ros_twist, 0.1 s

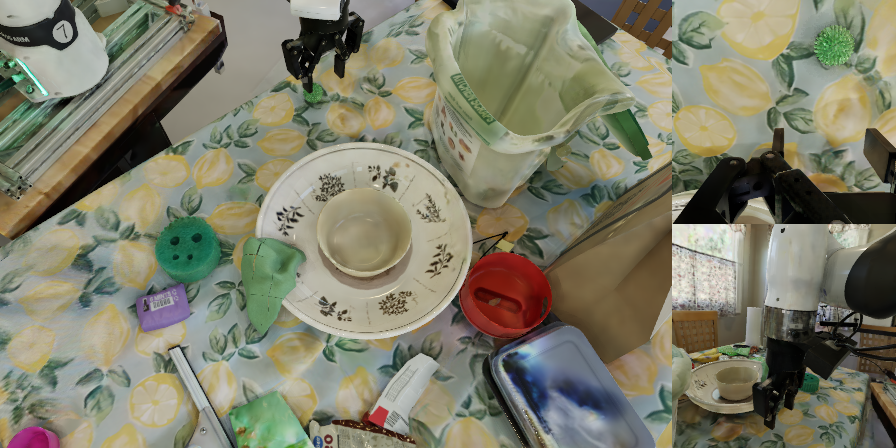R 457 162 111, 2 -9 -100, 42 90 -7, 62. Camera 748 -330 702, -21 39 -89, 88 48 0

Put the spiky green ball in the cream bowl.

twist: {linear: {x: -0.066, y: 0.058, z: -0.027}, angular: {x: 0.14, y: -0.02, z: -0.42}}
gripper: {position: 0.062}
